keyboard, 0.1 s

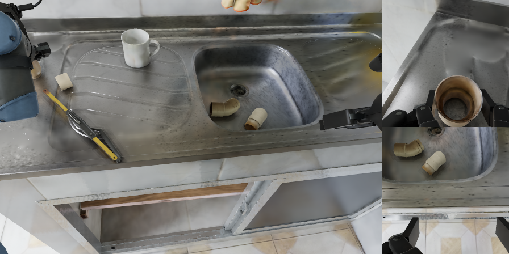R 341 411 337, -10 87 48, 99 3 15, 87. L -422 498 590, -35 70 62, 87 0 48, 53. Camera 663, 6 79 61, 100 -7 0

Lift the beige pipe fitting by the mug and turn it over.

L> r3 x40
